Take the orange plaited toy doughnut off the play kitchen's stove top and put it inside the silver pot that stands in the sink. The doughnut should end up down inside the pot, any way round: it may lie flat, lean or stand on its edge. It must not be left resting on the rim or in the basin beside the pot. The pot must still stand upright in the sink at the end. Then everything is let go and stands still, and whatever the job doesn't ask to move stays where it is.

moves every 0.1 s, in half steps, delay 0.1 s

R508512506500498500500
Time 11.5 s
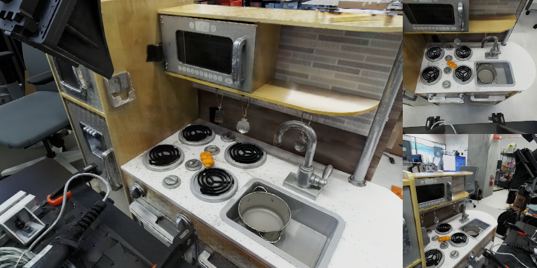C532 R465524328550566556575499434074

R516526510502496500500
R532558524502490498500
R546594534502482500500
R556640548500470500495
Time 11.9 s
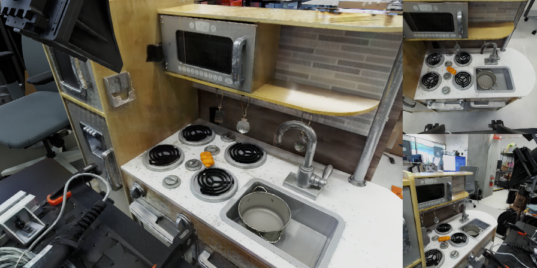C532 R469524330552562559576499435074

R564660560502460500495
R568660570508450496495
R568646580516444490500
R566634586522440486500
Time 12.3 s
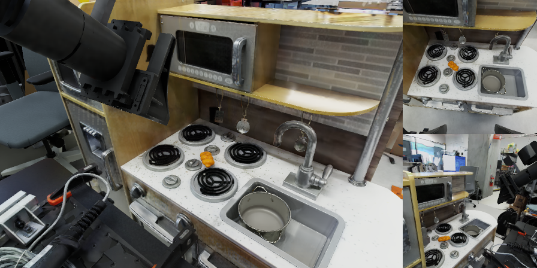C532 R480548337541564566584501446066

R560632588524436484500
R554632590524436482500
R552628590524436482500
R554612600526438480495
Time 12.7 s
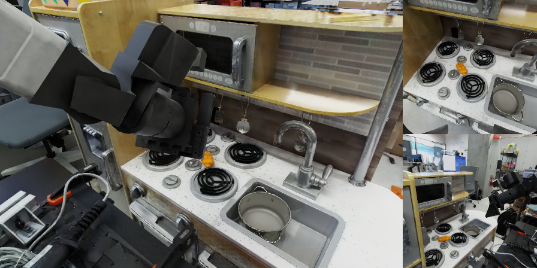C532 R491576350520557580597503474065

R558600604528440478495
R550600606526446480495
R536610602520450486500
R516610596514460492500
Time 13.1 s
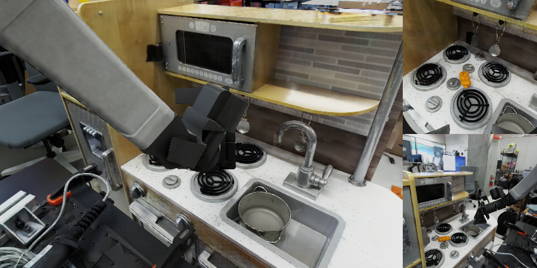C532 R501590365505547588600496496059

R502608590508468496500
R480592580504476500496
R468582574500482502500
R464570552498488506495
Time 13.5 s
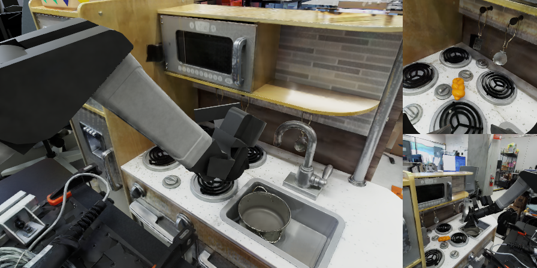C532 R508602380496541591599490508054

R468562534496492508500
R472556512494496510500
R476552498492498510500
R474550494492498512500
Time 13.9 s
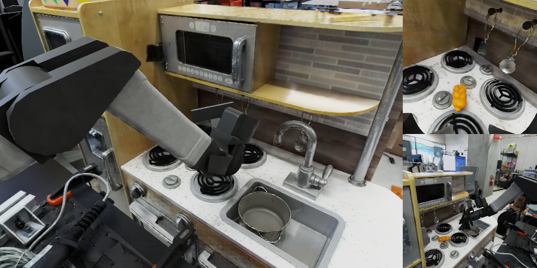C532 R506604386494539592599488512051

R474550494492498512500
R474550492492498512500
R472552492492500512500
R472550490492500512500
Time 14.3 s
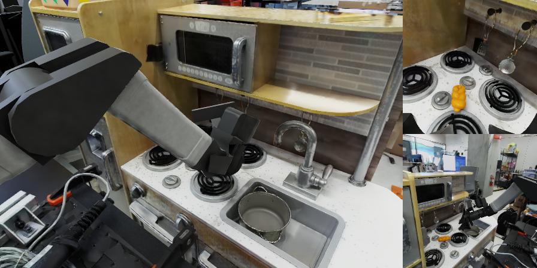C532 R506606386493539592599489512051

R476536494494498508500
R484518496496498504500
R492506496
R496504494
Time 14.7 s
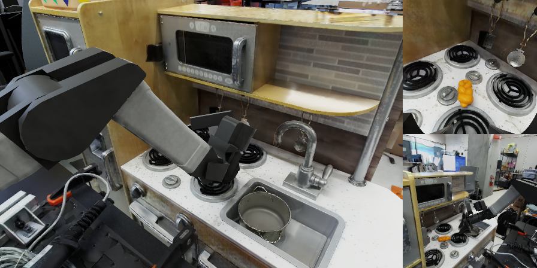C532 R504610386492541591599492513051

R496504494
R496504494
R496504494
R498502494
hold
R502496500
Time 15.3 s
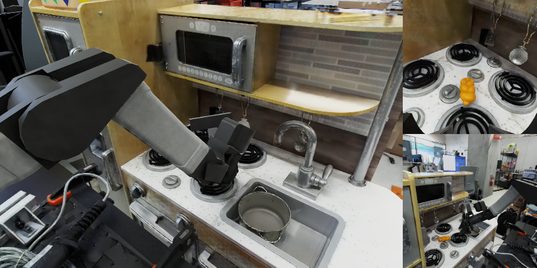C532 R503611385491542590599493513051

R504494500
R504494500
R504494500
R502498510
R500502518
R496512540496500500500
R494522560494500498500
R492534576492500498500
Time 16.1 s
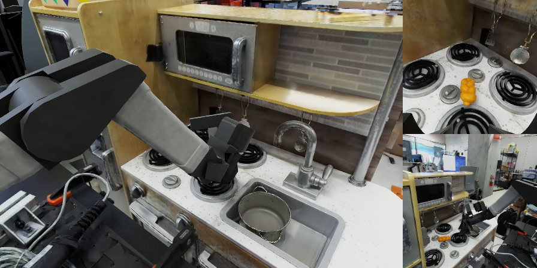C532 R503612388490542590599493514051

R488546574490502500500
R490554560490504502500
R496558544490508504500
R502554532492510504500
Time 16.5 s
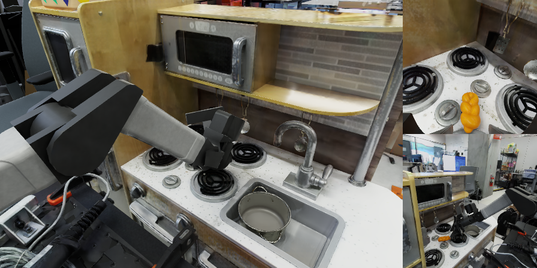C532 R499617401487544589598492518051

R506546530492510502500
R506536526494508502500
R504528526496508500500
R502522518496508500500
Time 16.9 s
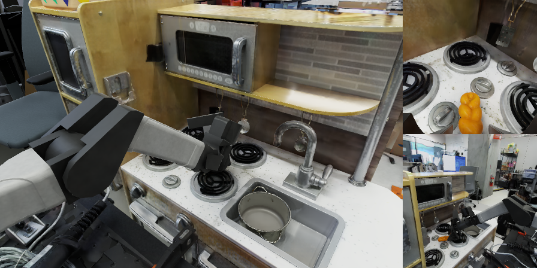C532 R500623405488545588598493517051

R502520514496506500500
R502516510496506502500
R504512508498506500500
R502510504498506500500
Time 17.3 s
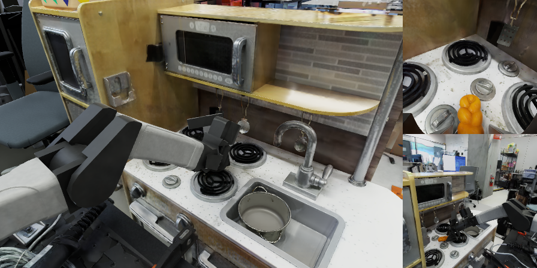C532 R500624406488546588598493517051

R504508504498506500500
R502510504498506500500
R504508504498506500500
R502508504
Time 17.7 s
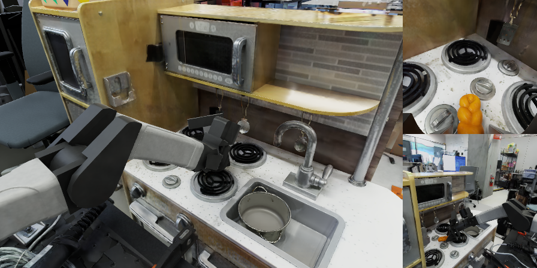C532 R500625406489546588599494516051

R502506504
R502502504
R502498504
hold
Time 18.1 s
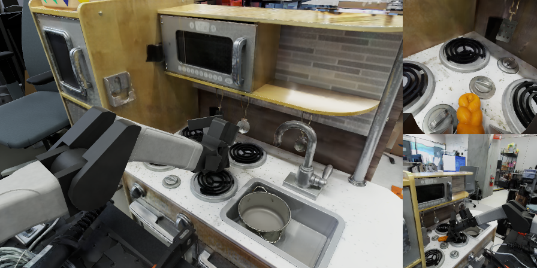C532 R500626406490547588599494514051

hold
R498498500500500500495
R500498500500500500495
R500500498500500500490
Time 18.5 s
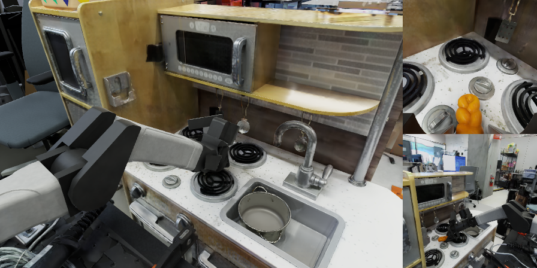C532 R500625406491547588599493514046

R500498498500500500490
R500500498500500500495
R500500498500500500490
R500500498500500500495
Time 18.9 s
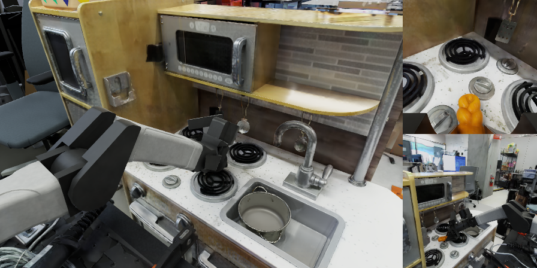C532 R500625406491547588599493514036

R500500498500500500495
R500500498500500500490
R500500498500500500495
R500500498500500500495
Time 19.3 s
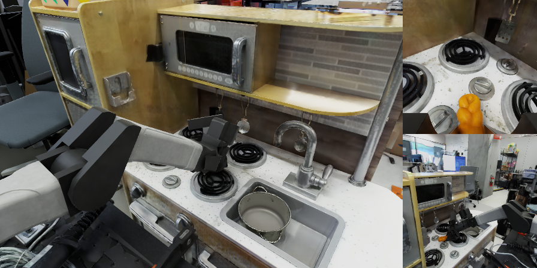C532 R500625407491546588599493514035

R500500498498500502495
R498500496498500502505
hold
hold
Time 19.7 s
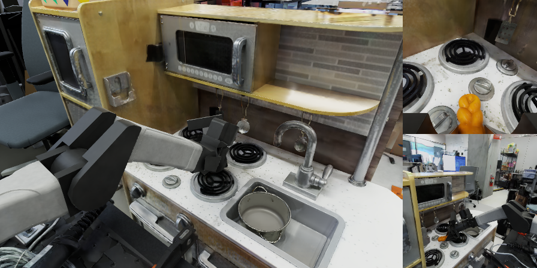C532 R500625407491546588599492514035

hold
hold
R510456510504500496507
R522414524510500492500
R528392530514500488500
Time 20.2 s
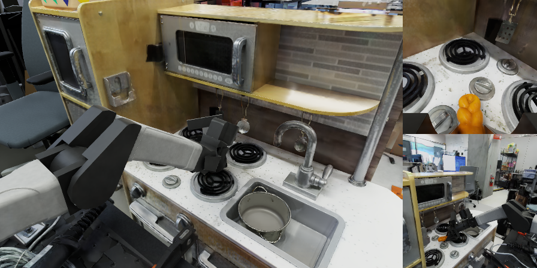C532 R500625406490547588599494514036

R536370540518500484500
R542368532520506484500
R544378522518510484500
R560402496512526490500
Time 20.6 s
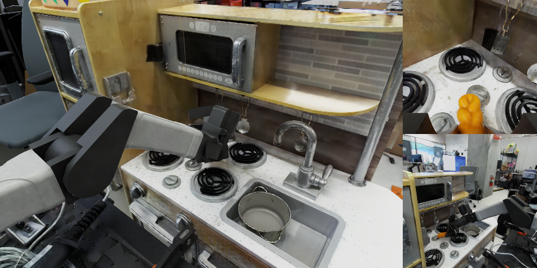C532 R501616407491547588599494513036

R580420480510538492500
R602438456506554498500
R624442438502568500500
R640448418498580500500
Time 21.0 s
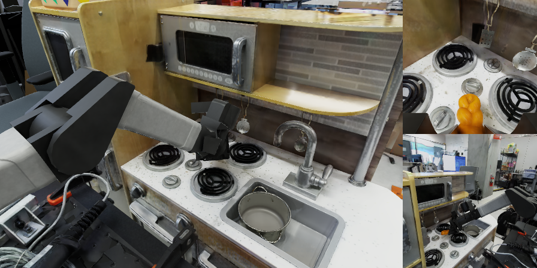C532 R505616398505554584600501494036

R644448408496586500500
R632454400496588500500
R620462396494588500500
R602470396494582500500
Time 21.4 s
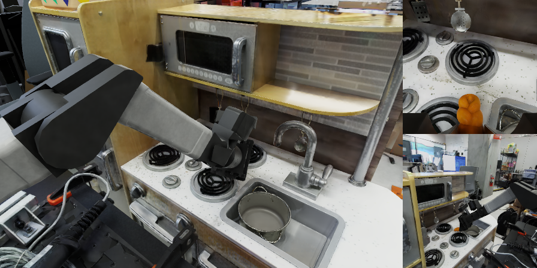C532 R517618381529565570591504459036

R590476400492576500500
R572474414494564498500
R560472428496554498500
R548462462502536494500
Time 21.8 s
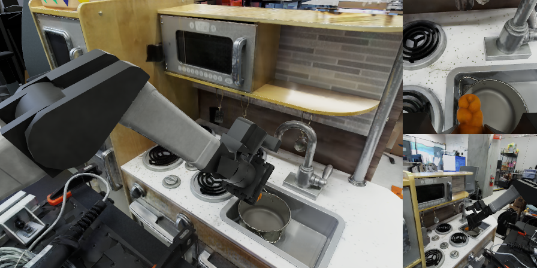C532 R525623364546574550571503430036

R544454490506522490500
R540448508508512486500
R540446514510506486500
R538444516510504486500
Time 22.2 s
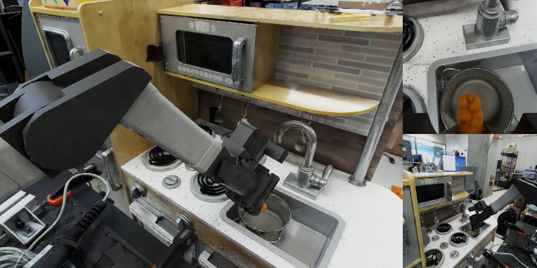C532 R526624359549576541563501423036

R538446518512504486500
R536450516510502488500
R530462514508502490500
R524476510506502492500
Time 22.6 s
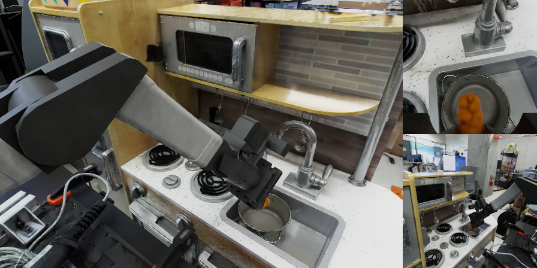C532 R528620360551574543563501422036

R518486508506500492500
R516490510506500494500
R512492510504500496500
R506496506
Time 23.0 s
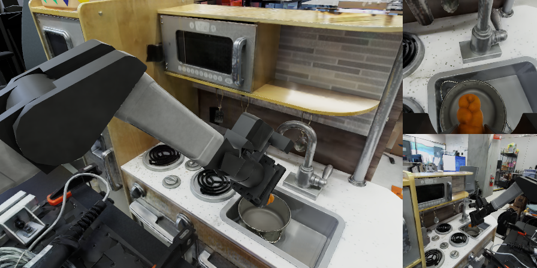C532 R530618360554572544562501422036

R502500504
R496508498
R494510498
R494510498
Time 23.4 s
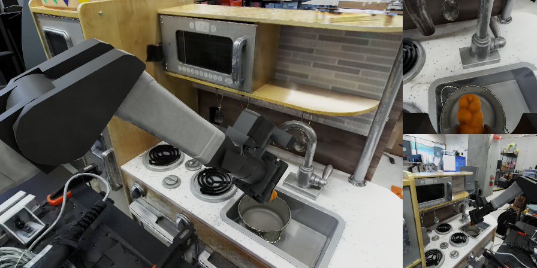C532 R531616361555571544562501422036

R494510498
R494510498
R494510498
R494508498
R494508498
R502516500
R508524504
R518550508
R516586502496502506500
R500620490492502510500
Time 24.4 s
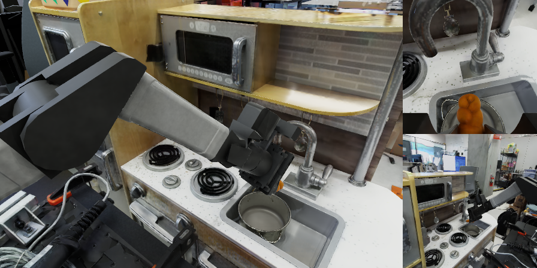C532 R538613367559565548562501422036

R484636476488502516500
R478624472488500516500
R482602478490500512500
R484582480492500510500
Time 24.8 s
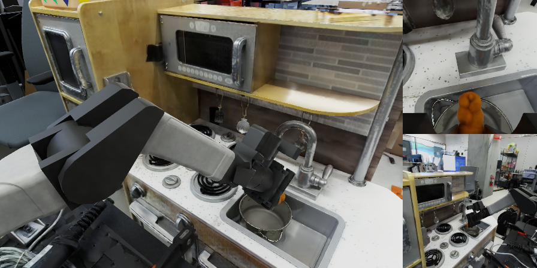C532 R539626366558567546562501421036

R480582478492500510500
R474582474490500512500
R474578474490500512500
R474570474490500510500
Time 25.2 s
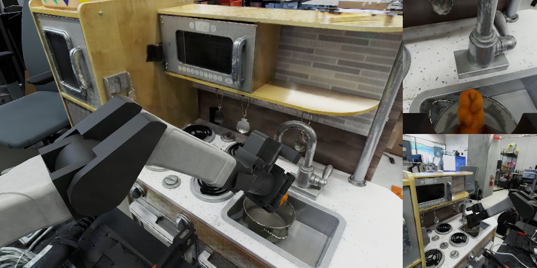C532 R539629367558567547561501421036

R474564474490500510500
R474562474490500510500
R474562474492500510500
R474562474492500510500
R474562474490500510500
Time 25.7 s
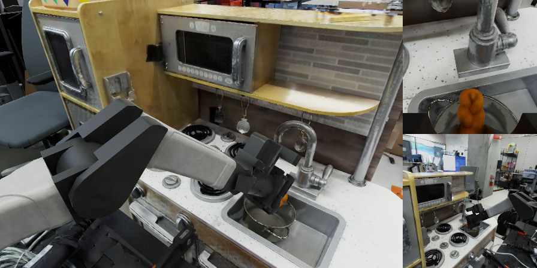C532 R539630367558567546561501421036

R474558474492500510500
R478546478492500510500
R486526486494500506500
R496502496
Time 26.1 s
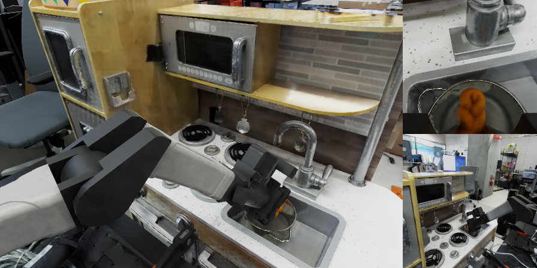C532 R536638364555571544561501421036

R500490502
R500490504
R500490502
R500490502
R500490502
R500490502
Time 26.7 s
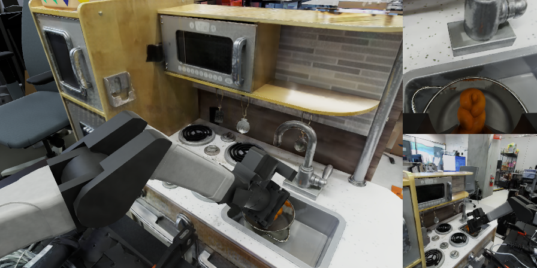C532 R536639363555571544561501421036

R502490504
R502490504
R504490504
R504490504500500498514
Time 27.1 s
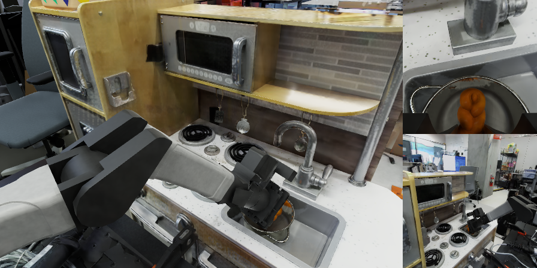C532 R536639363555572543561501421036

R504490504500500498510
R504492504502500498507
R502496502
R504496502
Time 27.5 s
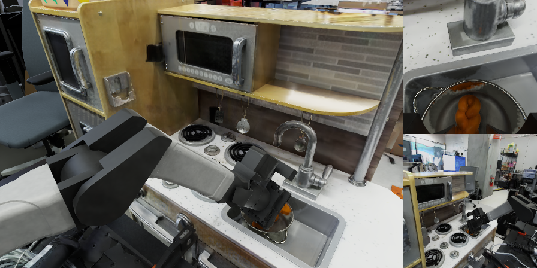C532 R536639363555572543561501421044

R504494504
R504494504
R514464512504498496500
R524436520506498492500
R524418522506498494500
R526406524506500494500
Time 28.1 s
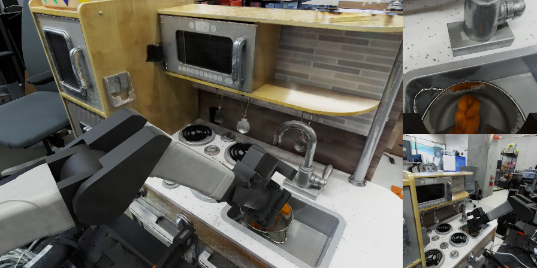C532 R536636363555572543561501421044

R522390520506500494500
R514386514504500496500
R490386492504500498530
R470388478504500498530
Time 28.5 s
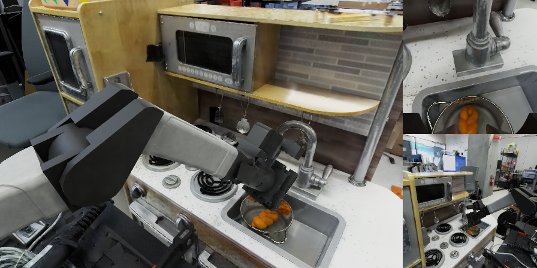C532 R538621364556570544561501421057

R454406464504500496517
R458416472508500490500
R476434484512500488500
R492448496512500486500
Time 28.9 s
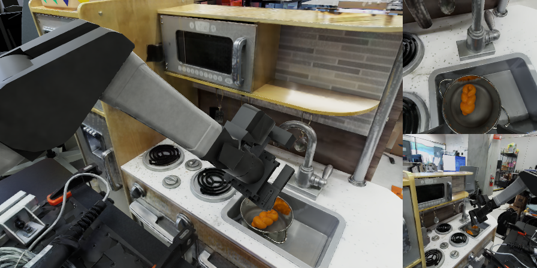C532 R527612356552575541561501421074

R512458510512500486500
R520464518512500486500
R524466520512500486500
R524466518510500488500
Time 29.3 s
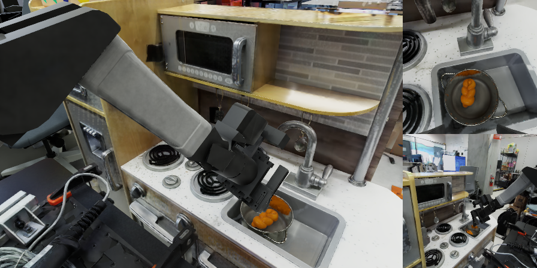C532 R524610354554573542561501421074

R522468518510500490500
R522468518510500490500
R520468518508500490500
R516472516508500492500
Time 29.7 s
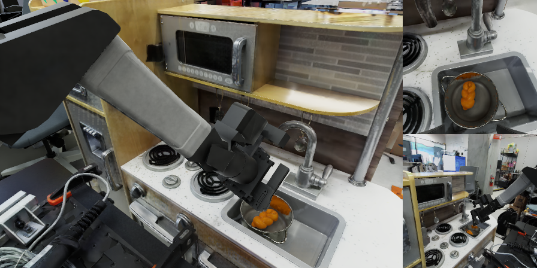C532 R525609354555572543561501421074

R512482510506500494500
R506492506
hold
R496506500
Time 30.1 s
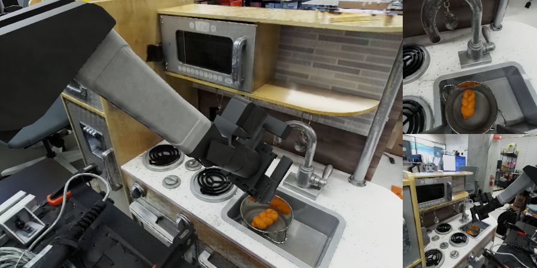C532 R527606356558568545561501421074

R496506498
R498506498
R498506498
R498506498
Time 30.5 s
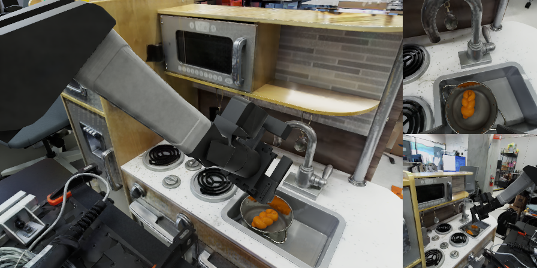C532 R527606356558568545561501421074

R498506498
R498504498
R498504498
R498504498
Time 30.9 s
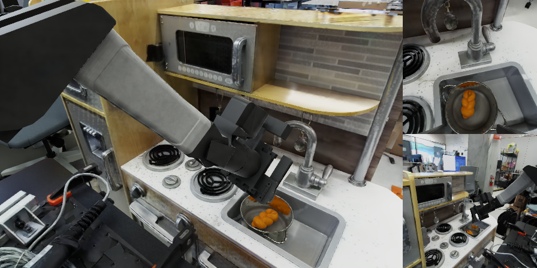C532 R527606356558568545561501421074

R498504498
R498504498
R498504498
R498504498
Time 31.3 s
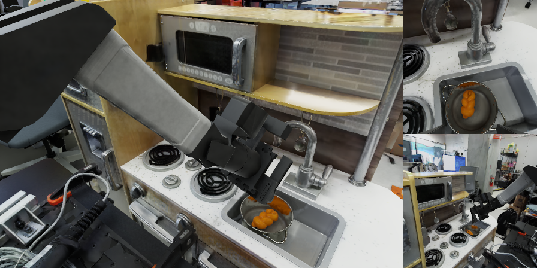C532 R527606356558568545561501421074

R498504500
R498504500
R498504498
R498504498
R498504498
R498504500
done
